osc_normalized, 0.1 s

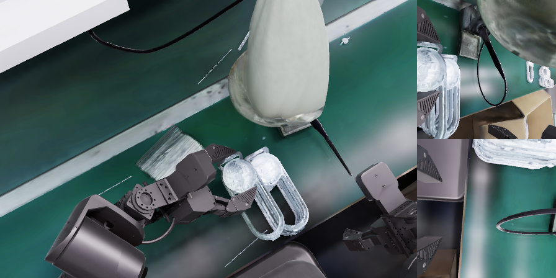R 103 -320 50, 20 -1 -98, 8 -100 2, 82. L 295 -141 137, 4 -77 -64, -100 -1 -5, 71. Camera 146 11 1051, 25 -14 -96, -49 -87 0

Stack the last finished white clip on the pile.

[0.000, 0.000, 0.000, 0.000, 0.000, 0.000, -0.51, -0.007, -0.017, 0.001, 0.000, 0.000, 0.000, -0.06]
